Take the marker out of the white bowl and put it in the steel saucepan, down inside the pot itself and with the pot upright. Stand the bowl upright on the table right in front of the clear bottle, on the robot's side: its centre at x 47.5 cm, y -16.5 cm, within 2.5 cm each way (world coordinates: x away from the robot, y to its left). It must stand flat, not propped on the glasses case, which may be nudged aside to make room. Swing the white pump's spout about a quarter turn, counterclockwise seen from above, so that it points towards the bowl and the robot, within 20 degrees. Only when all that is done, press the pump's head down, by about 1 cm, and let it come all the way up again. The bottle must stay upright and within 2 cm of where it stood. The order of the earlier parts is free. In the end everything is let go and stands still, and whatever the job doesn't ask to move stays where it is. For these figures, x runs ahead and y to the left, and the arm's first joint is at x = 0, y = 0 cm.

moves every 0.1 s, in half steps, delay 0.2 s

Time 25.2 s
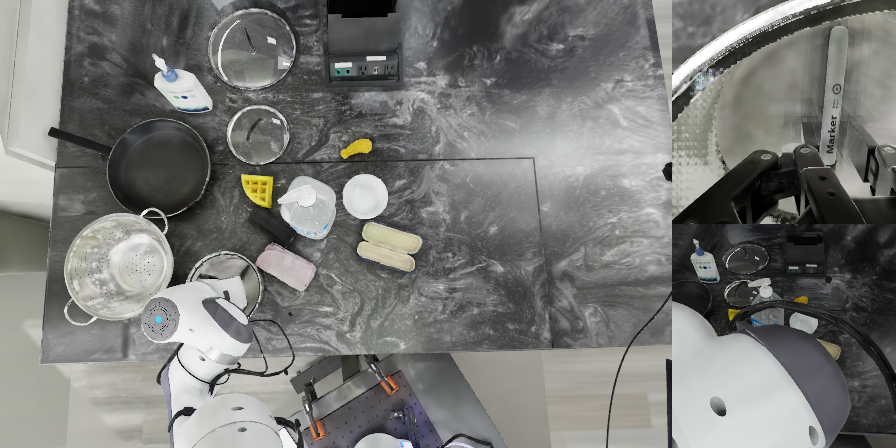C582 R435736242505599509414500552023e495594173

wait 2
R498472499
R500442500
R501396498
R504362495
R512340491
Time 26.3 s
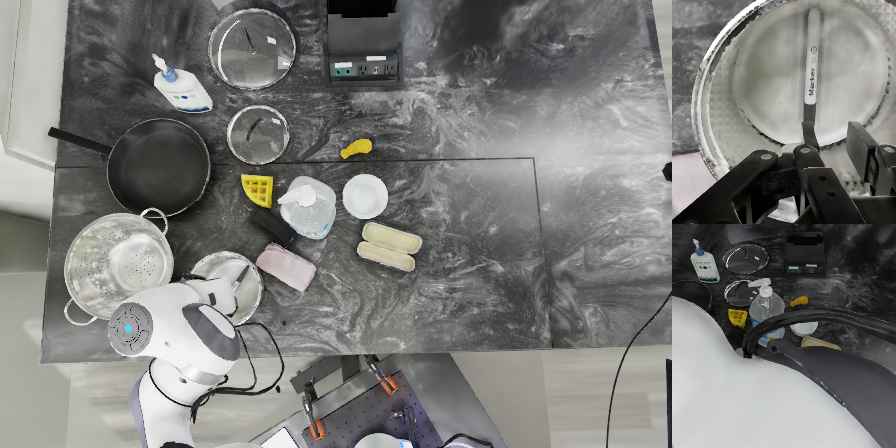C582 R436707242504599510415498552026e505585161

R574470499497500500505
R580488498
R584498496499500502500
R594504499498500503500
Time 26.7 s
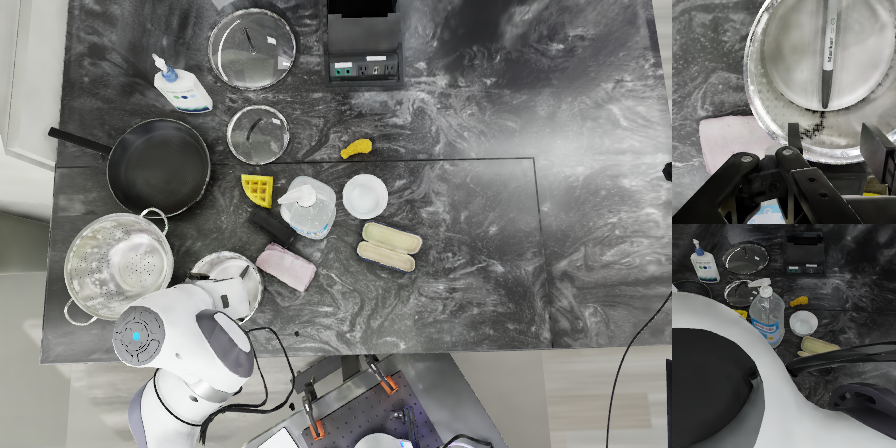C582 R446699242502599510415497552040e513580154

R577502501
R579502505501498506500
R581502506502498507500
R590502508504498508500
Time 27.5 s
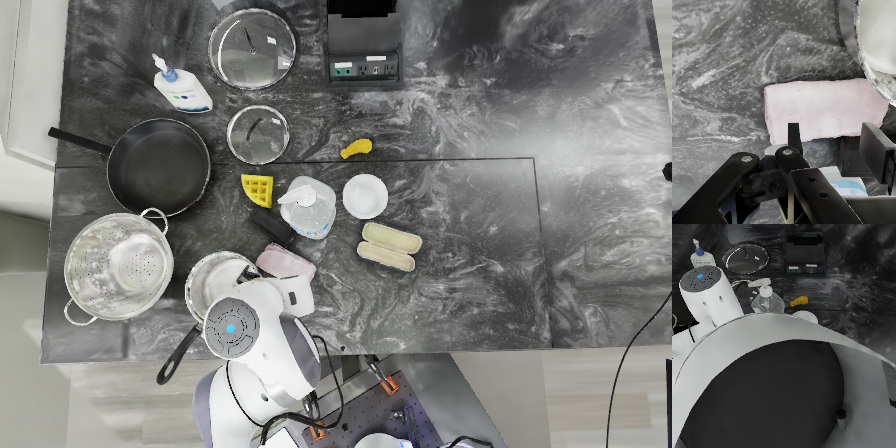C582 R471701242499600508415495553040e523578147

R571504522504498505500
R573506530504500505500
R573508536504500505500
R580510543505500506500
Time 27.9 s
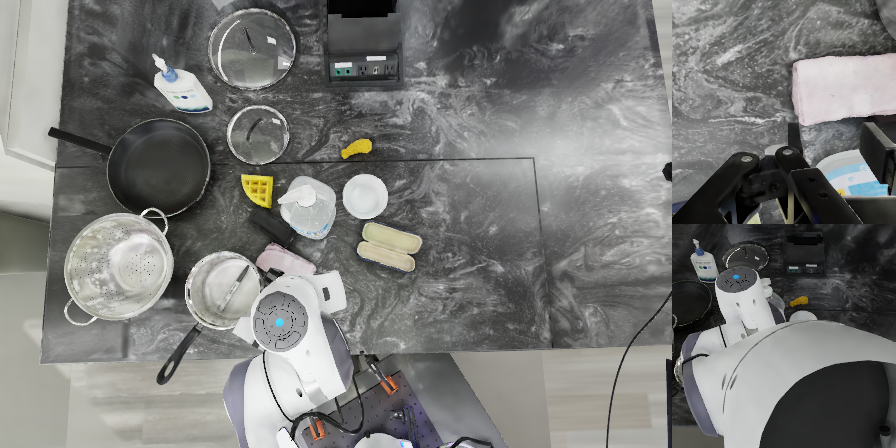C582 R483702245496600508416492553040e527578145

R565508540504498505500
R566512545
R566514555503498502500
R573520566505500504500
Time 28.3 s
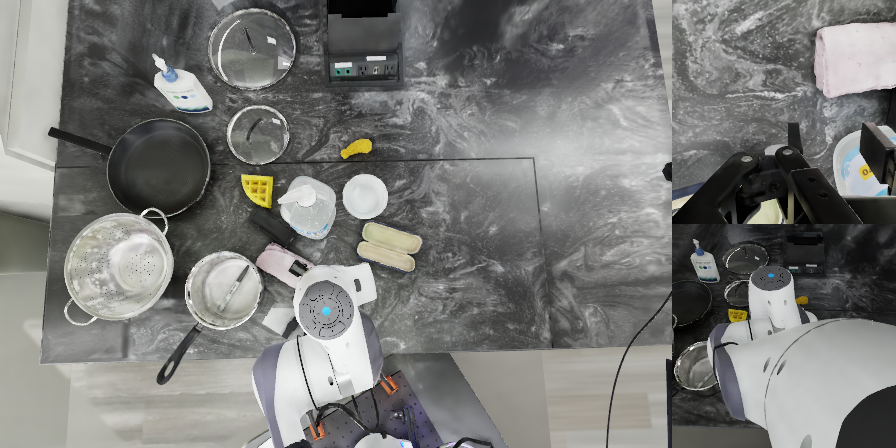C582 R494703249492599509416489553040e528578146

R561520562
R562522570502500501500
R561522582
R568524592502498501500
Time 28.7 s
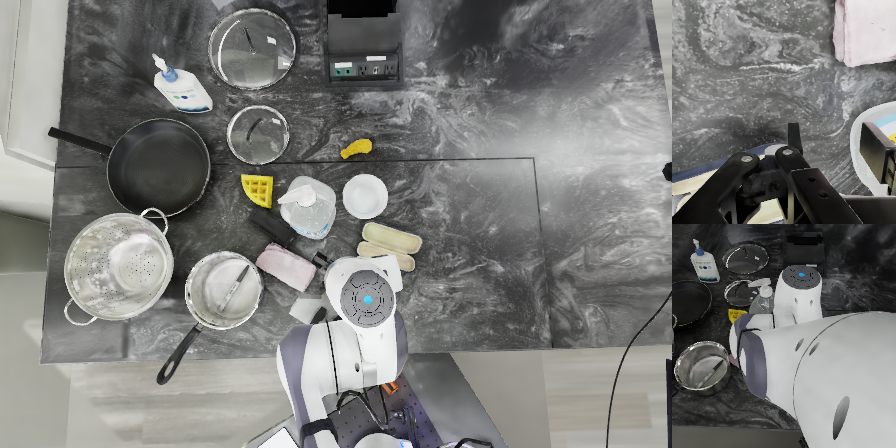C582 R503705253489599510417485554040e529578149

R557522584
R559526588
R558528592501498498500
R562530597
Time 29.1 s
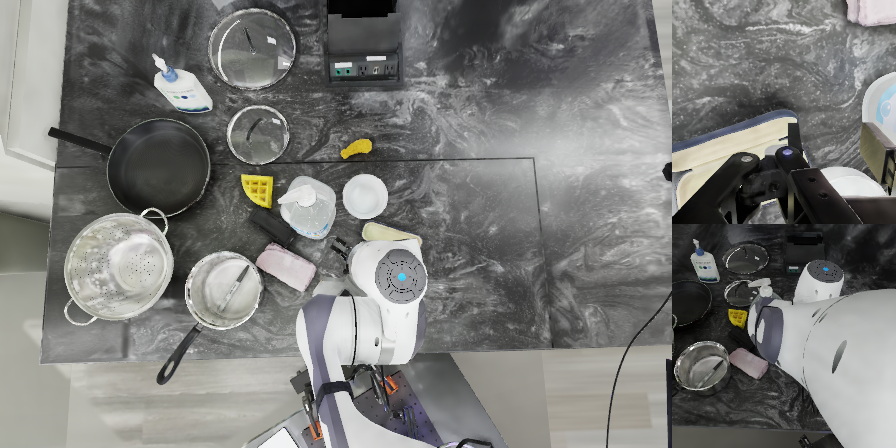C582 R512707261486599510417483554040e527580155

R555528587500500500500
R556530588
R555530587497498500500
R553528586
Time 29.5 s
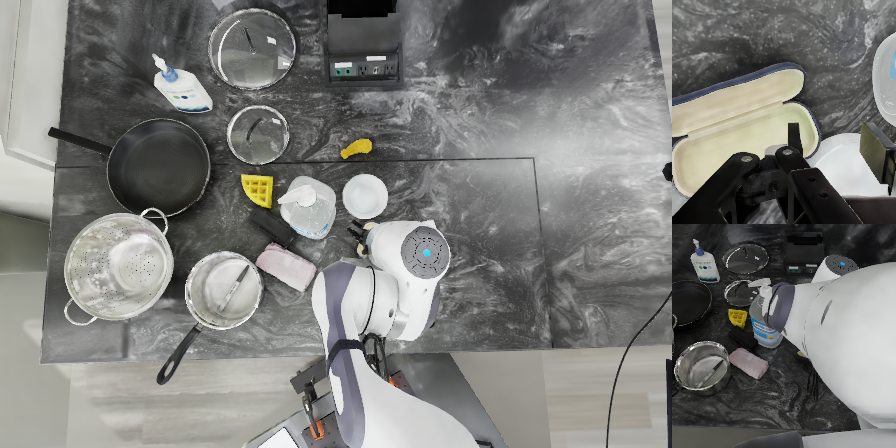C582 R519709271485598512418481554040e525582164

R551526579496498502500
R536522562
R529522555
R522520550
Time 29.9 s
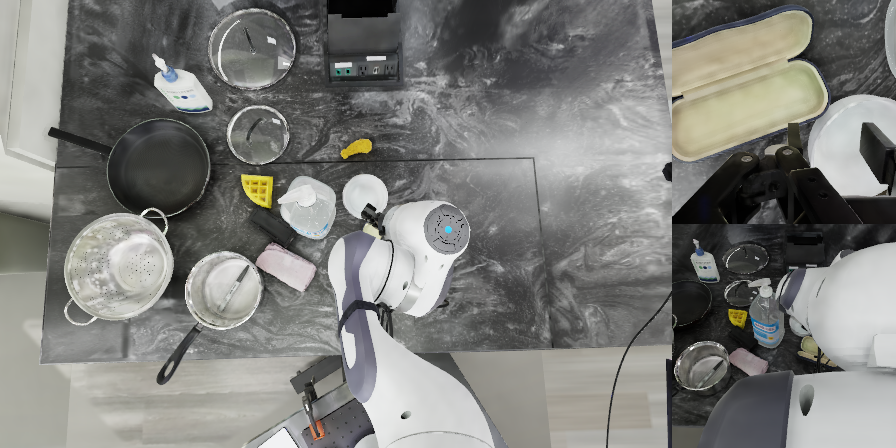C582 R527712280484598513419479554040e523585171

R520518546
R518518542
R518516539
R515516537496496502500
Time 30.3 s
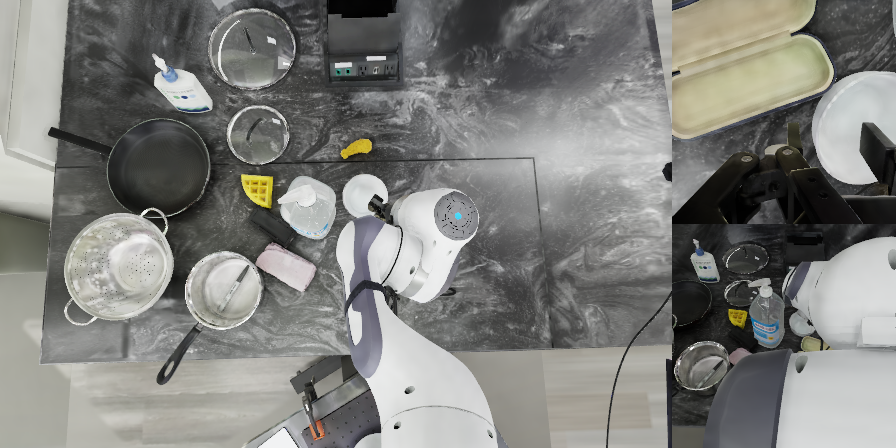C582 R529713284484598513419479554040e523588175

R515516537
R516516535
R513516532
R509516527
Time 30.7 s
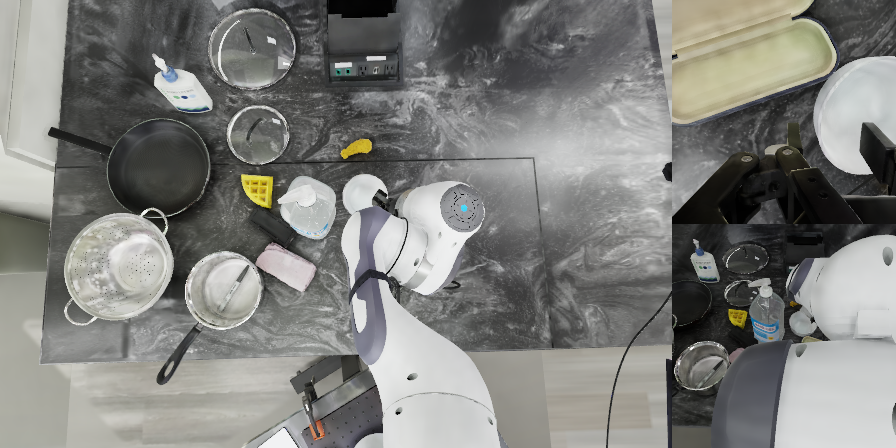C582 R531713286483598513419479554040e523589178

R505514524
R503514520
R501512518
R502512517
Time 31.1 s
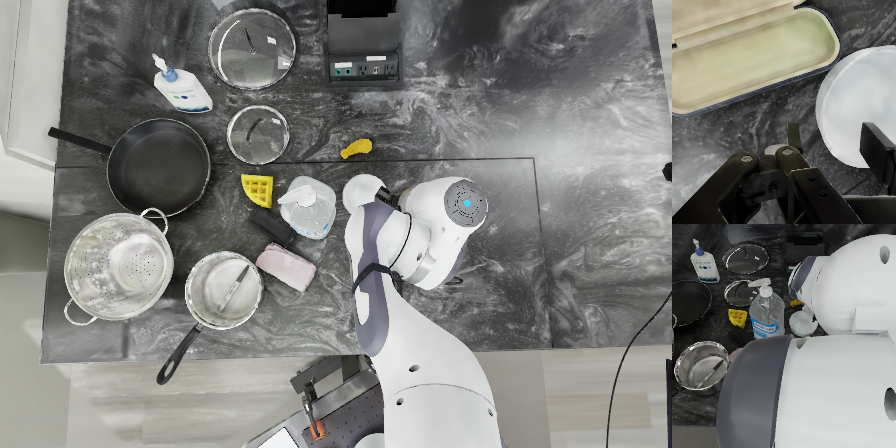C582 R532714288483598513418479554040e523590179

R502510517
R505510516
R505508514
R502504507
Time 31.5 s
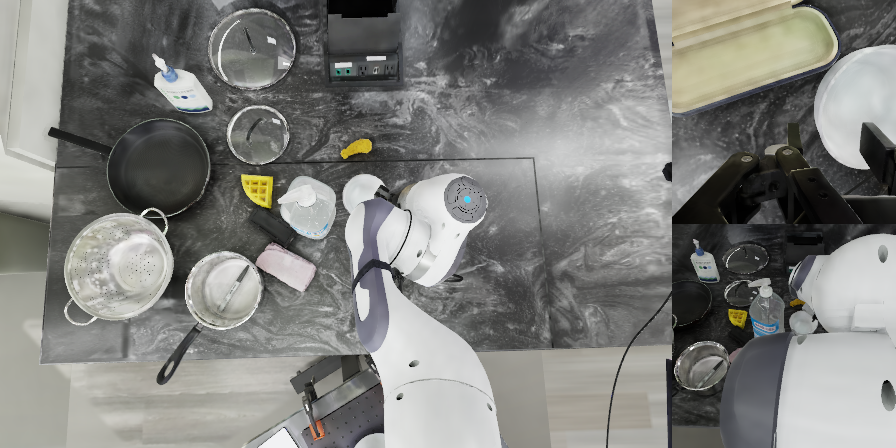C582 R532715289483598511418479554040e523591180

hold
hold
R500496497
R500496497
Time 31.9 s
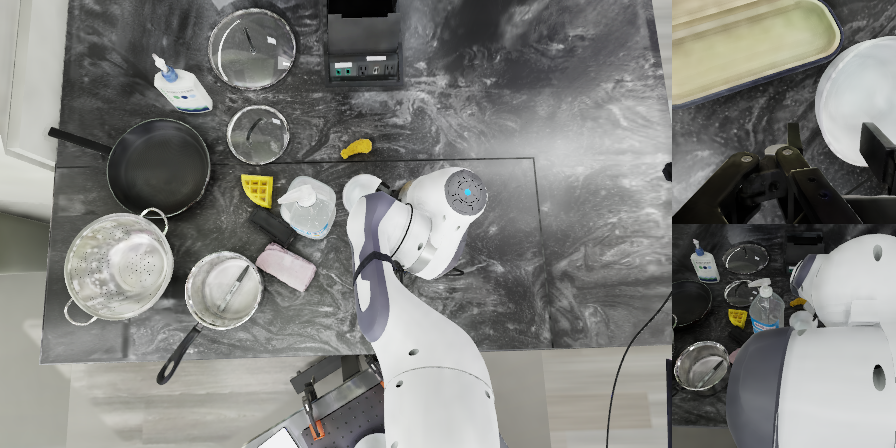C582 R533716290483598511418480553040e523592182

R501496496
R501498496
R501498496
R501498496
R501498496
R501498496
R497514498
R493532500
R489552502
R486566505
R490570510
R493564515
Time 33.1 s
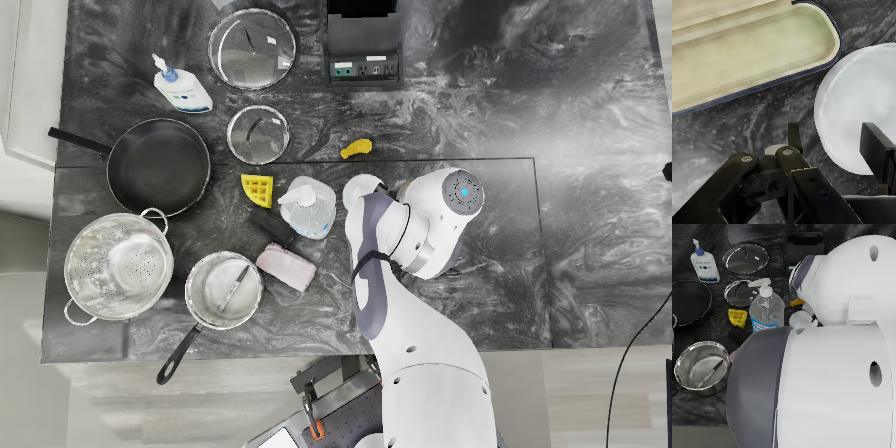C582 R531719289482598509418480553040e523593184

R497552518
R500542520506502499500
R500534520506502499500
R501530521507502498500
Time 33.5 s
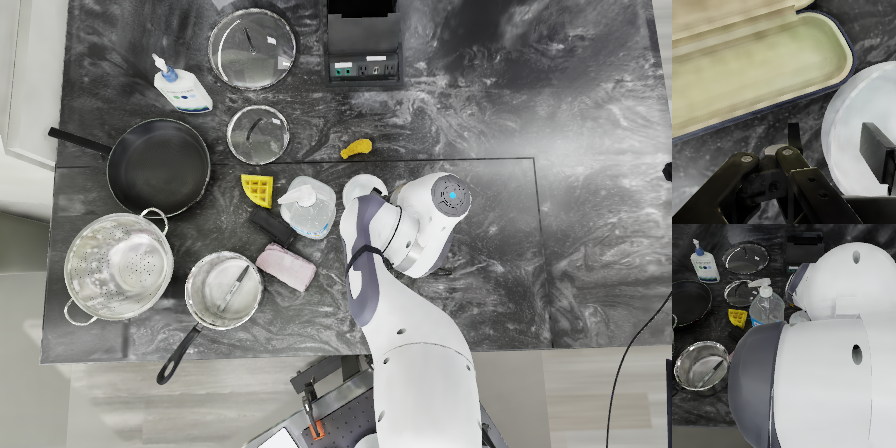C582 R529727289482598508418480553040e522596187

R500530523507502498500
R500530523507502498500
R500530523507502498500
R503524522505502496500
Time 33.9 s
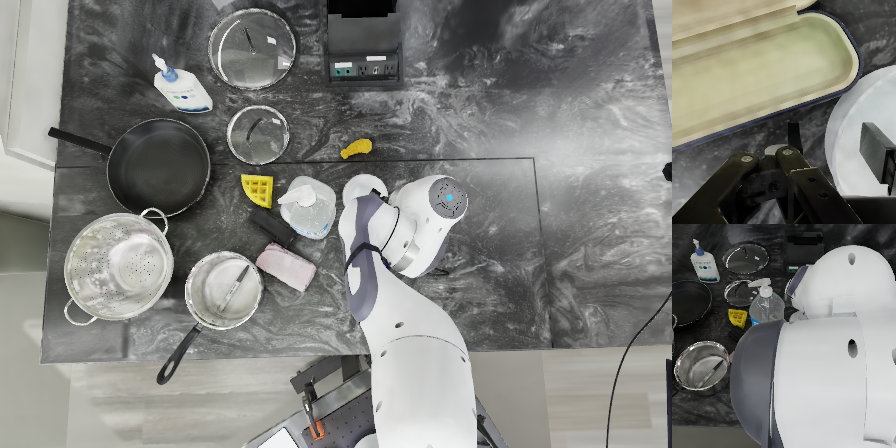C582 R529729289481598509418480554040e522597189

R504518521
R504514521
R504512521
R504512521
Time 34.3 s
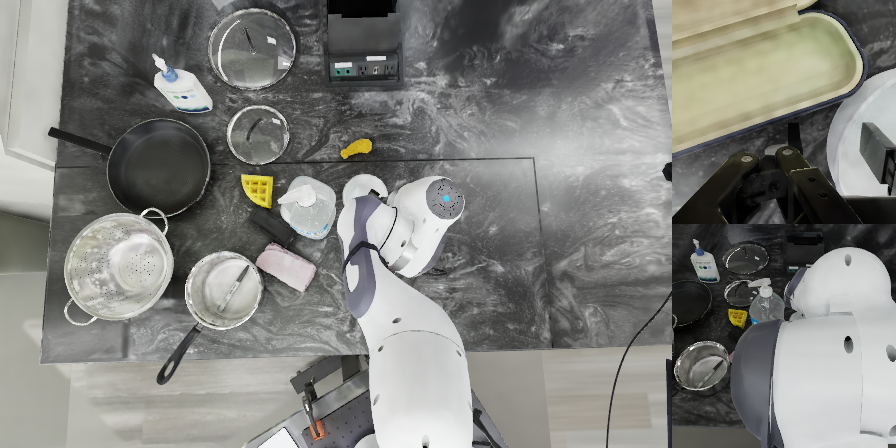C582 R529731289482598509418480554040e521598190

R502512517
R502510511
R500506507
hold
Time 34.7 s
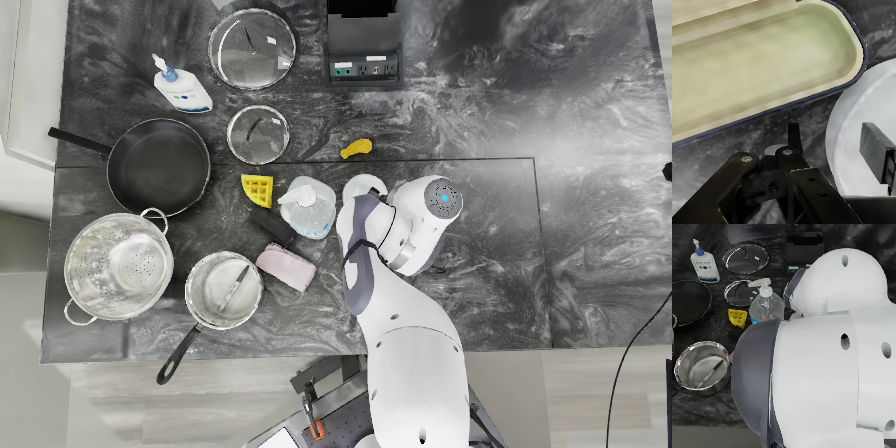C582 R529732291483598511418480554040e521599191

hold
R500496500
R500496497
R501498496
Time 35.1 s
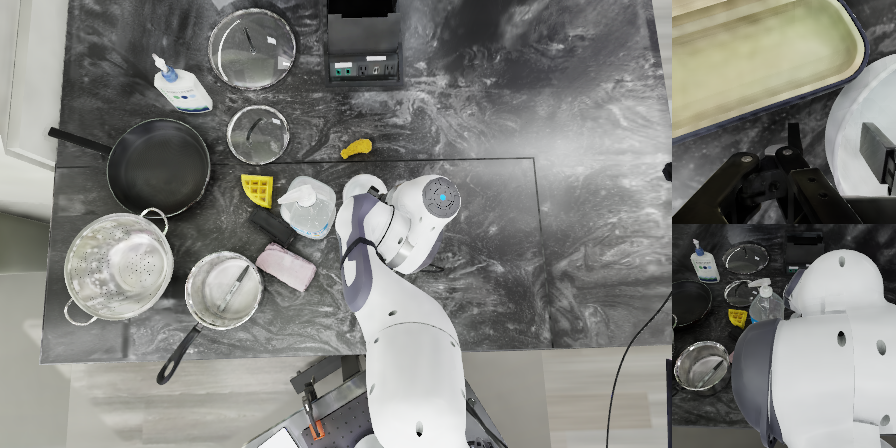C582 R529733292483598511418480554040e521600191

R501498496
R501498496
R501498496
R500498497
R498498496
R498498496499498502460
R498498496499498502460
R498498496499500502464
R498498496499500502473
